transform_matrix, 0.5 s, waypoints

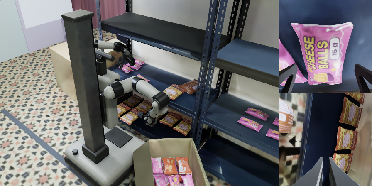R 250 -210 365, 52 37 -77, 78 17 60, 9. L 435 224 604, 7 13 -99, -97 22 -4, 88. Camera -892 -1052 1592, 63 53 -56, 65 -76 0
right matrix: -0.353 0.779 0.518 0.250 0.914 0.169 0.369 -0.210 0.200 0.604 -0.772 0.365; gripper: 0.009
left matrix: -0.216 -0.974 0.072 0.435 -0.966 0.224 0.127 0.224 -0.139 -0.042 -0.989 0.604; gripper: 0.088

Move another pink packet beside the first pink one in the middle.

right gripper: 0.008
left matrix: -0.207 -0.975 0.079 0.438 -0.968 0.216 0.127 0.224 -0.141 -0.050 -0.989 0.587; gripper: 0.086
